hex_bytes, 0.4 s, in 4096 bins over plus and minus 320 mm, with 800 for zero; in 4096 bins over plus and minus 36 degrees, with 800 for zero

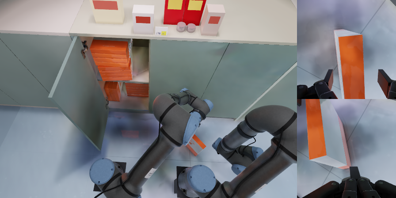R 478 1221 333, -42 83 35, 86 24 46, 0. L 317 1221 447, 14 99 8, 82 -16 55, 70. Camera 1454, 0 86 52, 100 0 0

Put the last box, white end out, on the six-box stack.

800800800800800800FFE7857FA8578E082B791341
